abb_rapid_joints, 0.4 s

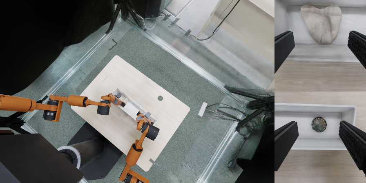R joints 124 -94 -100 -85 0 107 11, 468 -196 178, 23 0 -97, 0 -100 0, 56. L joints -107 -108 148 -74 4 94 -61, 451 39 111, 17 1 -99, 2 -100 0, 69. Camera 375 -192 1202, 19 15 -97, 62 -78 0
T_ROB_R: MoveAbsJ [124.0,-94.1,-99.7,-85.1,-0.4,106.6,10.8], vmax, fine, tool0;
T_ROB_R: g_MoveTo 56.0;
T_ROB_L: MoveAbsJ [-107.0,-108.4,148.1,-74.1,3.7,93.7,-60.8], vmax, fine, tool0;
T_ROB_L: g_MoveTo 68.7;

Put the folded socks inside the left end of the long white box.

T_ROB_R: MoveAbsJ [123.6,-94.0,-99.9,-85.2,-0.4,106.5,10.7], vmax, fine, tool0;
T_ROB_R: g_MoveTo 55.9;
T_ROB_L: MoveAbsJ [-110.5,-108.3,149.7,-81.3,-0.2,102.4,-62.2], vmax, fine, tool0;
T_ROB_L: g_MoveTo 70.4;
